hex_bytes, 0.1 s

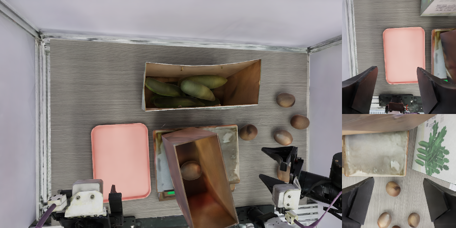R 352 525 -148, -66 74 13, -10 -26 96, 80. L -85 472 -170, 0 75 66, 100 0 0, 65. Camera 852, 17 99 -1, 99 -17 0

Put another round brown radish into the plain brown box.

75780E82B82E7DB818146800800800800800800423
